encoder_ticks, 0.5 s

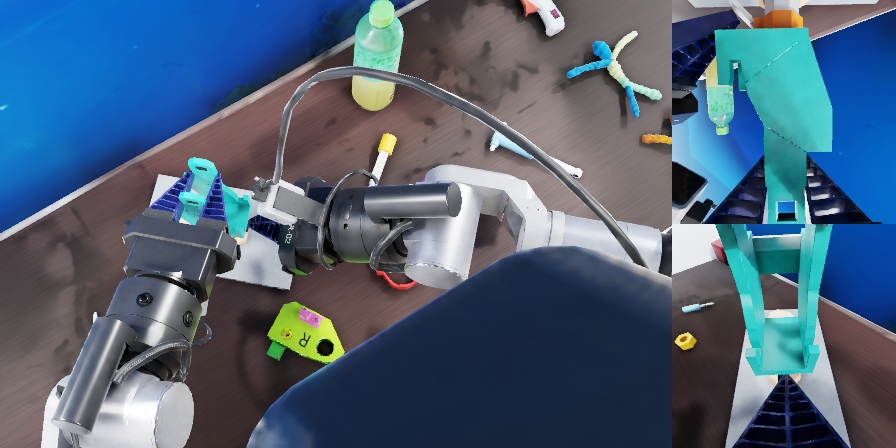R joints -17 -36 40 -103 -36 27 -96, 406 -28 64, 59 64 -50, 74 -68 0, 0. L joints -9 22 -25 -111 37 29 -73, 444 -4 178, 70 -63 -35, 67 74 0, 28. Camera 136 6 878, 25 -15 -96, -52 -85 0
1857,1634,2502,876,1641,2351,954,0,1944,2301,1764,783,2465,2374,1223,28

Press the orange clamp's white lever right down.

1845,1646,2509,898,1639,2345,951,0,1944,2301,1764,783,2465,2374,1223,0
